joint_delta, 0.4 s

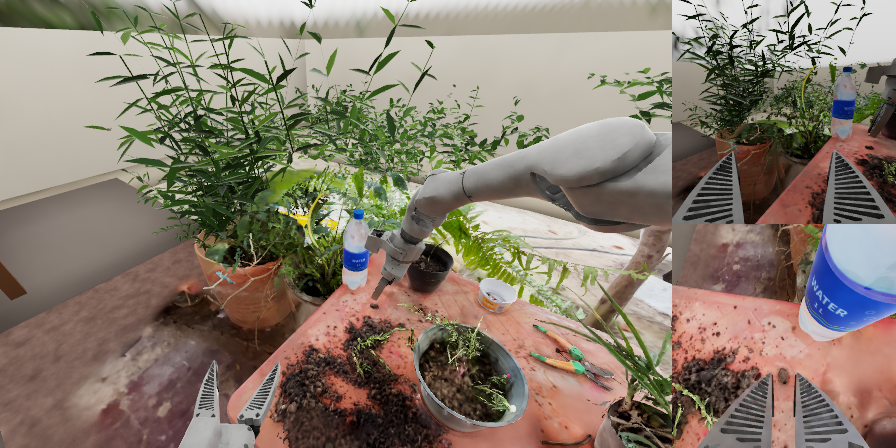R joints 47 -17 -137 -60 85 -32 32, 630 -100 66, 13 24 -96, 89 -46 0, 27. L joints 112 1 3 -121 3 -23 3, 357 209 137, 99 0 -14, 0 -100 0, 119. Base. Camera 49 24 685, 84 0 -54, 0 -100 0

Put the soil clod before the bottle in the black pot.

R498501500501500501501499 B500500500
